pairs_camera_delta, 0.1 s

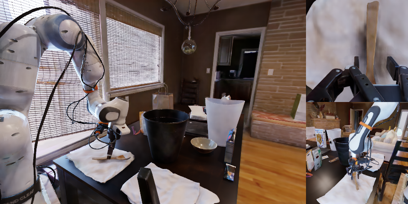R -255 309 874, -26 95 19, -13 -23 97, 49. Camera 541, 1 -98 -22

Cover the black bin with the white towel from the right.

position x=+13 y=-56 z=-27 rotation rx=+1.5 ry=-8.9 rz=-5.0 grip=-1
